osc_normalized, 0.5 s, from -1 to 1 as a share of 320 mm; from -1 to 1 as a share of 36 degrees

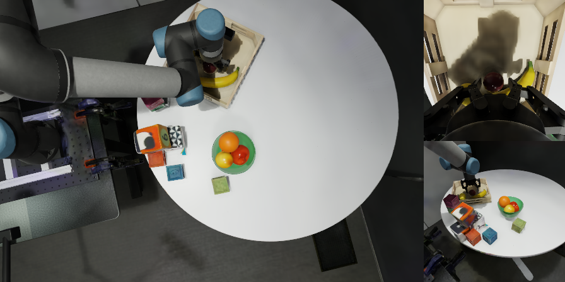R 642 151 47, 0 0 -100, 76 -65 0, 67. Camera 562 -201 990, 2 8 -100, 97 -22 0

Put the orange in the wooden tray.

[0.000, 0.000, 0.078, -0.004, -0.005, 0.000, -0.99]
